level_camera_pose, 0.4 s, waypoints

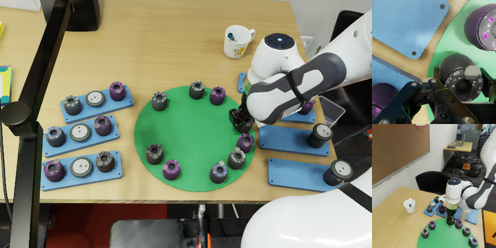R 257 846 549, 0 100 -3, -89 -1 -45, 52. Camera 877, 7 84 54, 100 -9 0
R564711387500600497411499455052

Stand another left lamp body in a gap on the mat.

R565713388500600500411500455013
